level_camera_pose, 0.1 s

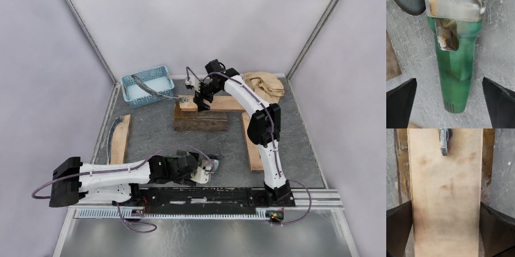R 10 715 556, -67 74 9, 7 -6 100, 81. L -57 768 247, 40 83 39, -12 48 -87, 86. Camera 855, -3 87 49, 100 3 0
R502679389433574509507494600081 L486692312540583539488548413086

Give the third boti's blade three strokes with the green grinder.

R500678384431573500502501600040
